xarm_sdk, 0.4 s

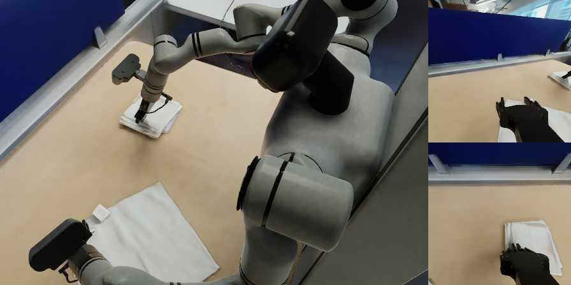R 517 -110 56, 38 2 -92, 4 -100 0, 9. L 423 319 135, 79 -23 -57, -27 -96 1, 64. Camera -9 432 878, 27 -54 -80, -90 -44 0
right.set_servo_cartesian([516.7, -110.4, 55.6, -179.9, -22.6, 2.2])
right.set_gripper_position(116)
left.set_servo_cartesian([423.0, 318.7, 135.4, 178.7, -55.2, -14.4])
left.set_gripper_position(850)

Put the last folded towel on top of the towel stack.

right.set_servo_cartesian([515.9, -110.4, 68.4, -179.9, -22.4, 2.4])
right.set_gripper_position(488)
